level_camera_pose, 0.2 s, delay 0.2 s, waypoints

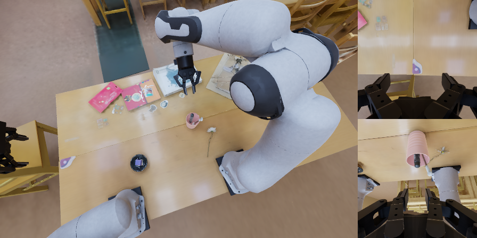R 58 616 355, 18 60 -78, 98 -3 21, 29. L -545 521 52, 1 100 0, 32 0 -95, 85. Camera 862, 1 95 32, 100 -1 0
R514654339518560422598497521029 L364630263501600500532500405085

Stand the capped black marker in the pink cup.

done
